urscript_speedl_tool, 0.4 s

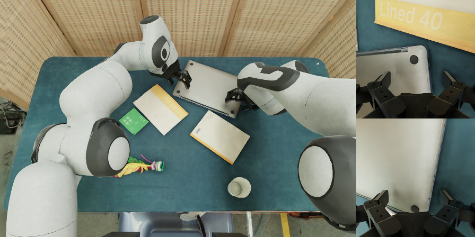R 257 823 396, -36 93 9, 90 37 -24, 85. L 13 824 495, 32 92 -21, -80 38 47, 85. Camera 851, 1 93 37, 100 -1 0

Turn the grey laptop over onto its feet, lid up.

speedl(in_tool([0.000, -0.001, 0.018, 0.00, 0.00, 0.00]), a=5) # right
rq_move(0) # right
speedl(in_tool([-0.001, -0.001, 0.020, 0.00, 0.00, 0.00]), a=5) # left
rq_move(0) # left
